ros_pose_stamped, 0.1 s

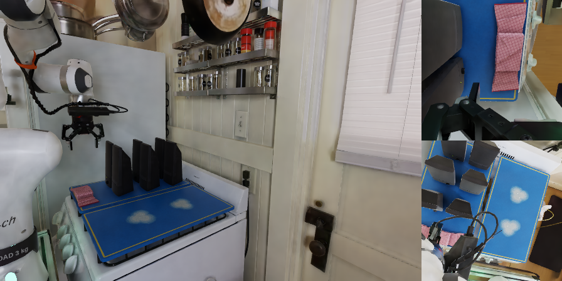R 236 359 242, -2 2 -100, -100 -1 2, 87. Camera 72 -646 444, 63 75 -17, 77 -64 3
pose: {position: {x: 0.2357, y: 0.3590, z: 0.2422}, orientation: {x: -0.711, y: 0.703, z: 0.013, w: 0.002}}
gripper: {position: 0.0866}

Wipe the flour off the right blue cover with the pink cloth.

pose: {position: {x: 0.2183, y: 0.3582, z: 0.1733}, orientation: {x: -0.705, y: 0.709, z: -0.001, w: 0.000}}
gripper: {position: 0.0863}
